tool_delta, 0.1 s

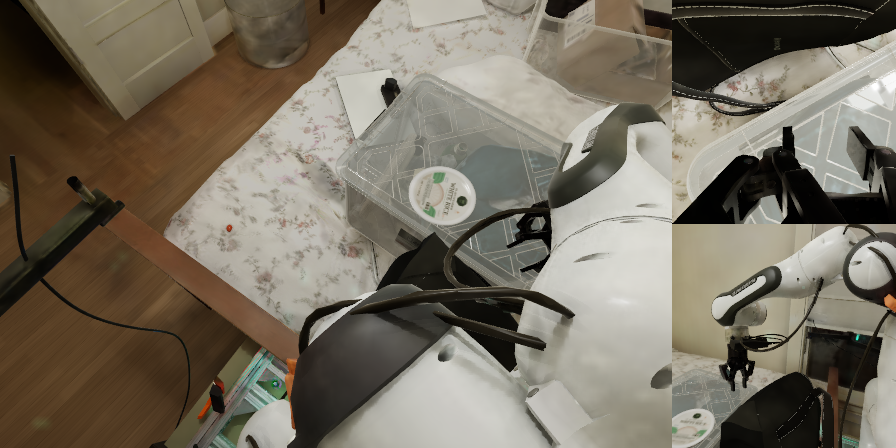R 341 647 236, -33 94 0, -41 -14 90, 44. Camera 965, 0 91 42, 100 0 0

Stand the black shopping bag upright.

R507426505477508511499
